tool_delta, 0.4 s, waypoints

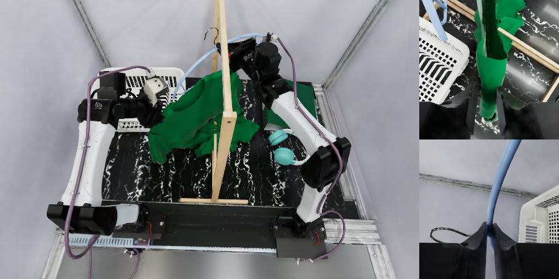R 46 489 636, -49 -2 87, 17 98 12, 7. L -149 606 437, 67 57 48, 56 3 -82, 25. Camera 918, 1 87 50, 100 -2 0

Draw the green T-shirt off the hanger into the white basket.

R556515492498500507493 L491508491497501503476
